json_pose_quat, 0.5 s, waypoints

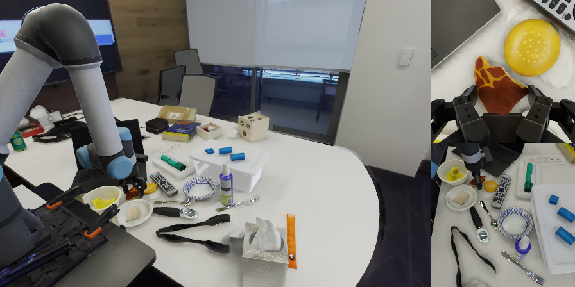R 417 82 19, -1 3 -100, 22 -97 -3, 68. Camera -47 -660 653, 74 49 -46, 53 -85 -4
{"arm": {"position": [0.417, 0.082, 0.019], "rotation": [0.014, -0.994, -0.113, 0.001], "gripper": 0.068}}

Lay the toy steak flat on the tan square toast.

{"arm": {"position": [0.417, 0.082, 0.059], "rotation": [0.012, -0.994, -0.113, 0.003], "gripper": 0.028}}
